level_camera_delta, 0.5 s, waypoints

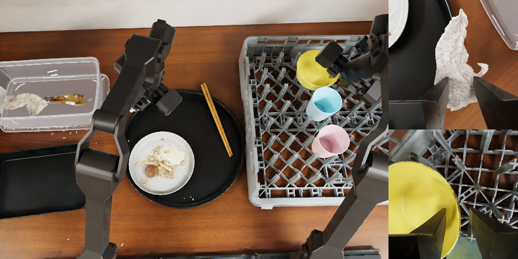R 387 768 453, -7 95 32, 77 26 -59, 26. L -132 788 426, -20 97 15, -74 -25 63, 25. Camera 905, 0 93 37, 100 0 0

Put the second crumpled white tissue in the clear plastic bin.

R502426494507500498497 L370470500481553514475
